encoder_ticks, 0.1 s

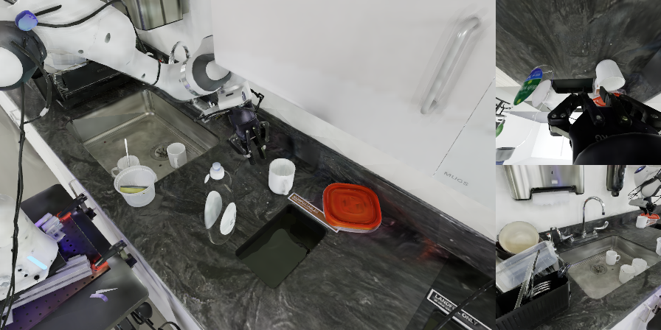R joints -21 23 3 -103 -42 125 101, 601 -311 286, -7 -53 -84, 99 -10 -2, 32. Camera 102 -749 924, 51 49 -71, 70 -72 1
1806,2313,2085,875,1573,3473,3196,32

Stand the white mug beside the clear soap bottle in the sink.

1804,2333,2081,895,1548,3505,3179,32
